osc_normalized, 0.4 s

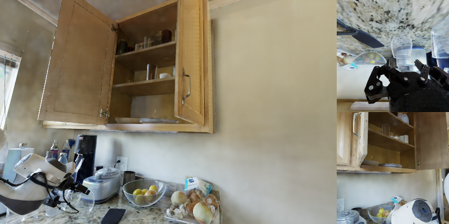R 532 346 123, 80 3 -59, -5 100 -1, 88. Camera 8 -420 446, 88 44 17, 44 -90 4

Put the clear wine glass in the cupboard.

[0.066, 0.002, -0.108, 0.001, 0.000, 0.005, -1.00]
